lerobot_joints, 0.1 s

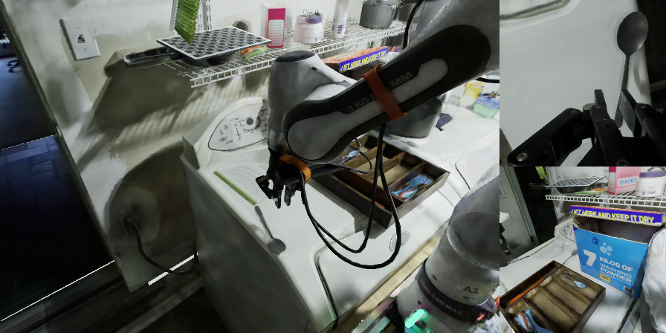R joints 6 -24 23 -156 9 134 36, 338 168 94, 2 -3 -100, 25 97 -2, 22. Camera -34 528 569, 66 -47 -59, -58 -82 0
{"j1.pos": 5.5, "j2.pos": -24.4, "j3.pos": 22.9, "j4.pos": -156.5, "j5.pos": 8.6, "j6.pos": 133.6, "j7.pos": 35.6, "grip.pos": 25}

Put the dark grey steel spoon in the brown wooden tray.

{"j1.pos": 6.0, "j2.pos": -18.4, "j3.pos": 25.0, "j4.pos": -152.7, "j5.pos": 10.0, "j6.pos": 135.1, "j7.pos": 39.8, "grip.pos": 25}
